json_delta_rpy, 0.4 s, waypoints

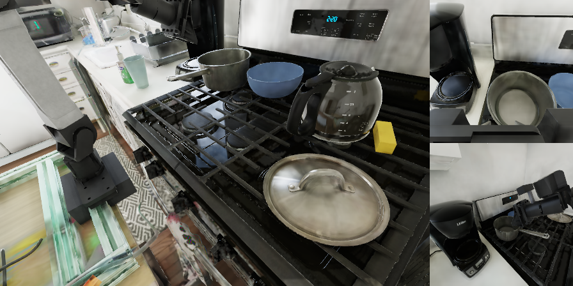R 430 139 203, 87 11 -47, 12 -99 -1, 40. Camera 54 -497 352, 43 66 -62, 78 -62 -12

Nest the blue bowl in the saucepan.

{"arm": {"position": {"x": 38.1, "y": -159.0, "z": -2.9}, "rotation": {"roll": 4.1, "pitch": 14.1, "yaw": -12.7}, "grip": 0.55}}
